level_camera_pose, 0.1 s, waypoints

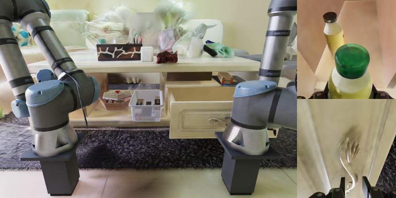R 377 382 762, -57 41 71, -1 86 -50, 30. L -508 352 994, -18 63 75, 98 10 15, 55. Camera 493, 0 33 94, 100 1 0
R594596440443541571499586450030 L373588498482563575598510515055

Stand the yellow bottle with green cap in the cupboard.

R594596441443541571499587450029 L371595516494561579600504504015
